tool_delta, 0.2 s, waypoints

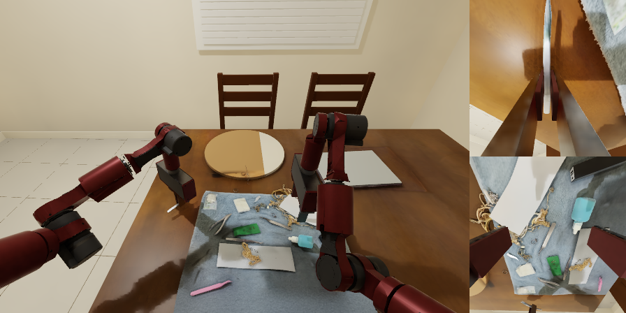R 193 550 456, -1 100 1, -3 1 -100, 92. L -202 622 538, -1 100 -2, 71 -1 -70, 7. Base. Camera 662, -1 61 79, 100 1 0

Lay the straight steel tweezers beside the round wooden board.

R500500500500500500501 L476455500500500500493 B500500501
